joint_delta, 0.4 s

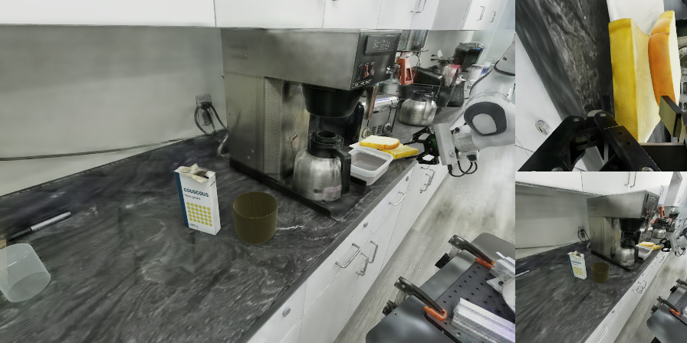R joints -41 22 -3 -133 114 137 -51, 498 -330 33, 84 6 -53, 54 -17 83, 51. Camera 53 634 438, 75 -46 -48, -53 -85 -1

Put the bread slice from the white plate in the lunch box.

R499495500495500501500449
